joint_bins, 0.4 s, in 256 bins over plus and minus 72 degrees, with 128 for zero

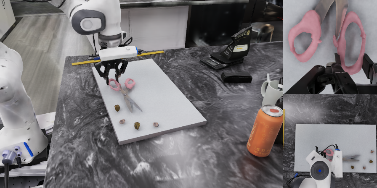R joints -3 -25 12 -154 9 130 -90, 372 60 41, -2 3 -100, -100 -2 2, 37. Camera 192 -803 553, 28 78 -55, 94 -34 0

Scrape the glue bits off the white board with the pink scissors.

128 128 128 128 128 128 128 1
